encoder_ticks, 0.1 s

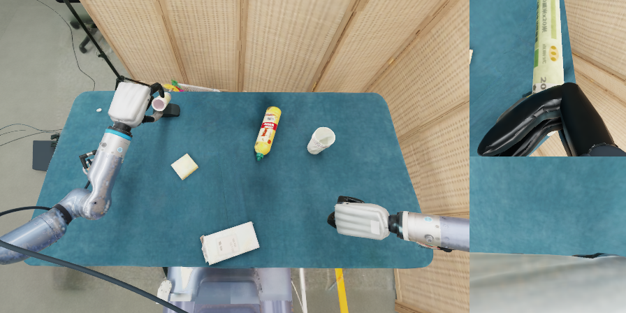R joints 57 -50 -28 -71 -136 75 -5, 339 -324 181, 13 -33 -93, -13 93 -35, 47, tips -24 95 113, -40 133 131, -35 80 77, -48 80 63, -63 76 56. L joints -47 -86 -34 -66 72 49 14, 606 205 275, 41 -53 -74, 77 -23 60, 35, tips 13 97 109, 33 128 132, 34 76 83, 44 79 65, 61 78 58. Camera 265 -16 754, 37 1 -93, 4 -100 0
2697,1484,1730,1243,503,2898,1989,47,-24,95,113,-40,133,131,-35,80,77,-48,80,63,-63,76,56,1516,1069,1665,1294,2864,2607,2211,35,13,97,109,33,128,132,34,76,83,44,79,65,61,78,58

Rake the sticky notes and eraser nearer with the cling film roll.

2697,1484,1730,1243,503,2898,1989,52,-23,95,113,-40,133,131,-35,80,77,-48,80,63,-63,76,56,1488,1041,1676,1379,2896,2597,2153,0,13,97,109,33,127,132,34,76,83,44,79,65,61,78,58
